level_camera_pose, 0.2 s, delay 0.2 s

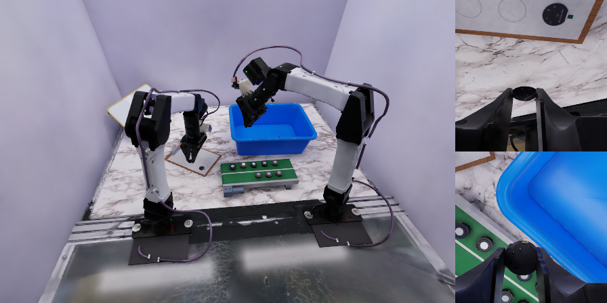R 85 495 707, -41 83 38, 69 1 73, 29. L -147 628 636, 0 100 -4, 94 -1 -34, 22. Camera 710, 0 68 73, 100 0 0
R521624427459583538569501573029 L463657409500600496594499466022

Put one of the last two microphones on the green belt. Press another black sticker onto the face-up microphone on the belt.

R517631413458583537567501574015 L457651404499600499585500448012
